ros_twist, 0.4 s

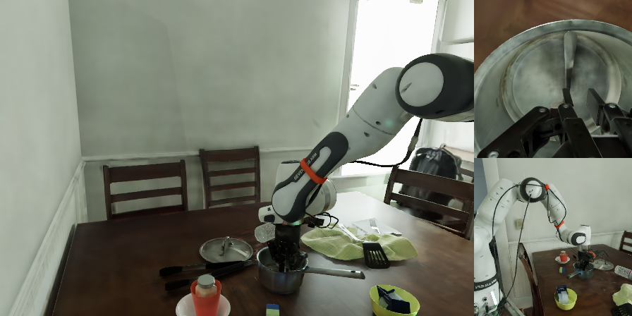R 580 -204 39, -1 2 -100, -99 15 1, 23. Camera 185 565 578, 60 -77 -22, -79 -62 3

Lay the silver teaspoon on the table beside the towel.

twist: {linear: {x: -0.001, y: 0.001, z: -0.003}, angular: {x: 0.00, y: 0.00, z: 0.00}}
gripper: {position: 0.024}
